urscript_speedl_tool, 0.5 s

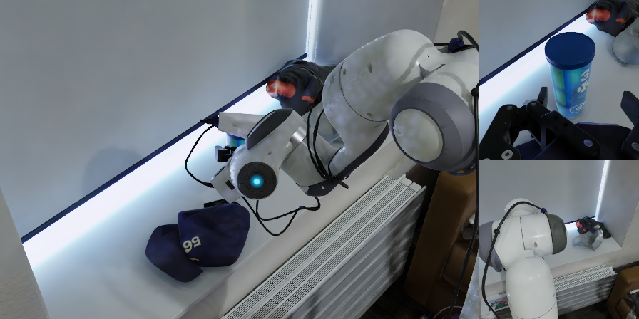R 22 876 1015, -3 52 85, 100 10 -2, 88. Camera 1081, 0 66 75, 100 0 0

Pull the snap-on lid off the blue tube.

speedl(in_tool([0.017, -0.016, 0.011, -0.03, 0.03, -0.12]), a=5)
rq_move(0)
